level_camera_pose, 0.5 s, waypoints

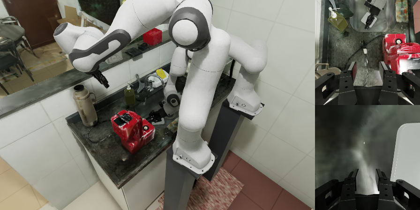R -67 1115 966, -85 48 -19, 47 87 10, 30. L -273 591 763, 25 94 23, 69 0 -72, 40. Camera 1007, 0 70 71, 100 0 0
R483779492415548481547587510030 L432648441525594523569500428040

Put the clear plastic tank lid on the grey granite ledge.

R495781500415550481549587511030
